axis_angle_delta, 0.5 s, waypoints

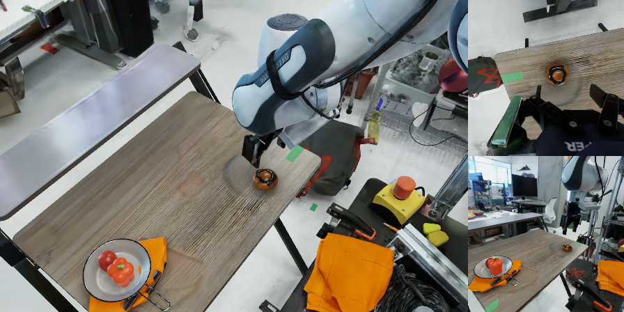R 546 -130 109, 2 2 -100, 14 99 2, 83. Camera 233 384 830, 40 -50 -77, -78 -63 0

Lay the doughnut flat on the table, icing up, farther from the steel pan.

position: -0.1 -0.2 0.0; rotation: -0.69 0.70 -0.19 1.9; gripper: 8.3
